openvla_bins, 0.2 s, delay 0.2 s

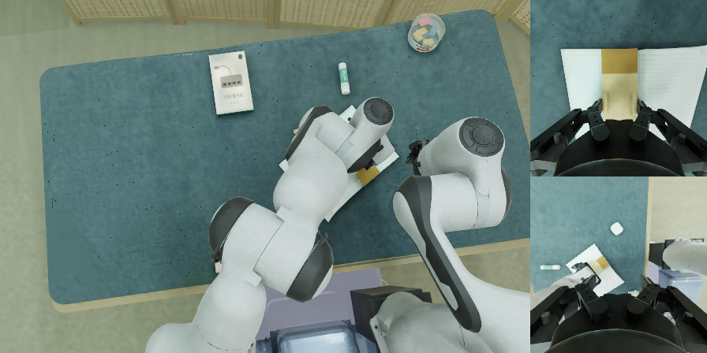R 336 10 1033, -1 22 97, 9 97 -22, 85. L 246 -73 1325, -1 22 98, -77 62 -15, 61. Camera 1314, 0 -21 -98

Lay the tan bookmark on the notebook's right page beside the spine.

128 128 128 128 128 128 255 128 128 128 128 128 128 126
